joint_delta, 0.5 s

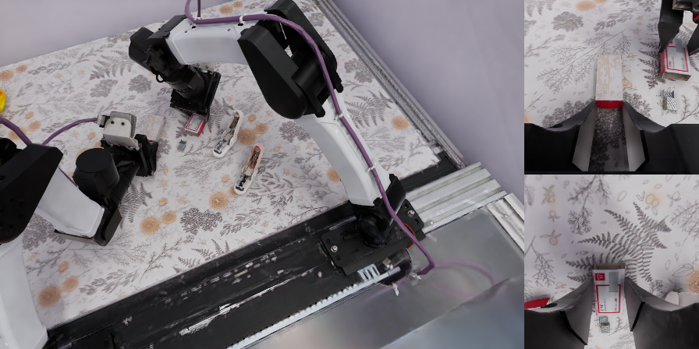R joints 31 133 106 -56 23 73, 415 -91 22, 30 -28 -91, -68 -73 0, 37. L joints -34 125 36 77 -1 -2, 387 45 17, 81 -55 -21, -56 -83 0, 32. Camera -124 -12 690, 43 -19 -88, -41 -91 0

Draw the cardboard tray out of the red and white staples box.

R500500500500500500523 L503501500502501500523
